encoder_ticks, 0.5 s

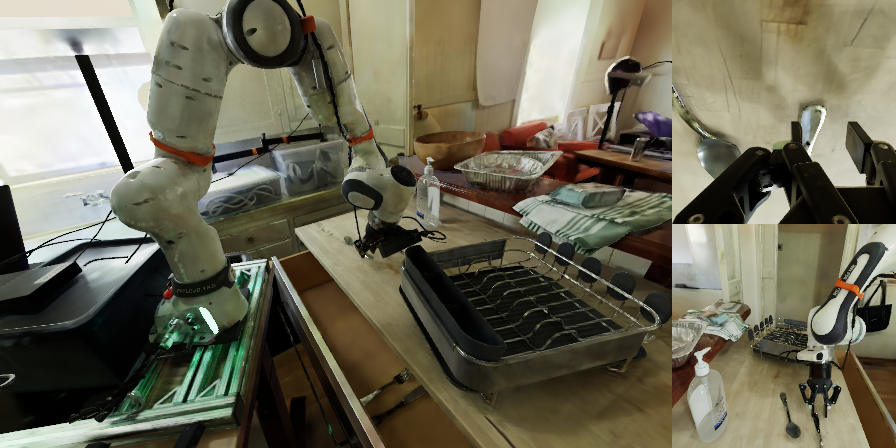R joints -1 28 19 -134 44 149 -139, 420 225 22, -20 46 -87, -91 -41 -1, 38. Camera 286 -556 514, 5 90 -43, 99 -10 -11
2036,2367,2263,523,2544,3746,468,38

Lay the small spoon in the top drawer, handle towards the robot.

2035,2390,2263,545,2544,3735,468,38
